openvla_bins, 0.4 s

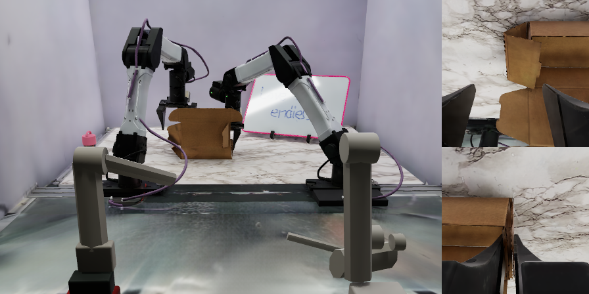R 39 -7 1481, -3 88 47, 100 3 0, 8. L -163 -77 1463, -5 91 41, 100 6 -2, 84. Camera 461, 0 -96 -29

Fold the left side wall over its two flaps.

128 128 128 128 128 128 0 140 74 95 162 126 110 2
